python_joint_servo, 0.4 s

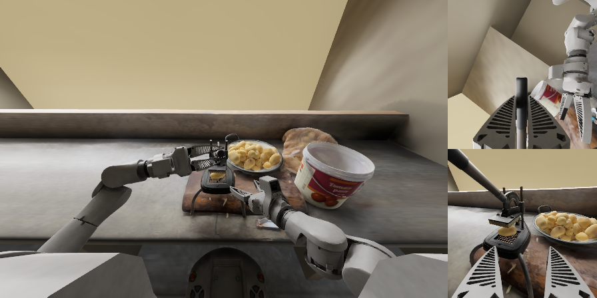R joints -111 -29 -8 -159 29 -45 -17, 282 -68 241, 83 35 -42, 36 -93 -6, 113. L joints 81 39 -4 -112 -19 -44 -57, 258 34 439, 20 -97 12, -54 -21 -82, 25. Base. Camera -108 23 693, 84 0 -54, 0 -100 0
right.servo_j([-1.938, -0.512, -0.138, -2.778, 0.498, -0.783, -0.293])
right.gripper.move(0.113)
left.servo_j([1.412, 0.687, -0.069, -1.951, -0.333, -0.766, -0.987])
left.gripper.move(0.025)
base.move(0.000, 0.000, 0.000)

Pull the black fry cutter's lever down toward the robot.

right.gripper.move(0.114)
left.servo_j([1.412, 0.683, -0.066, -1.943, -0.328, -0.770, -0.988])
left.gripper.move(0.066)
